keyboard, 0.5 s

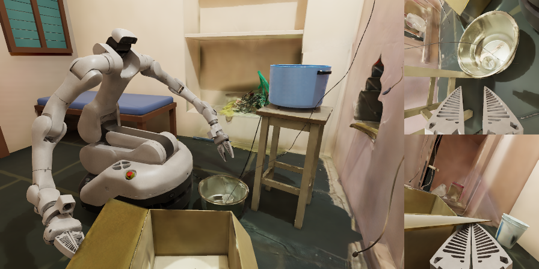R -354 544 462, 72 6 -69, -62 -39 -68, 0. L 174 625 1272, 37 75 -55, -67 63 40, 50. Camera 899, 0 34 94, 100 0 0

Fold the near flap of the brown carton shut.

R> d45 r45 s4 k3 q4 l2 L> a28 f16 w2 i5 e13 l3
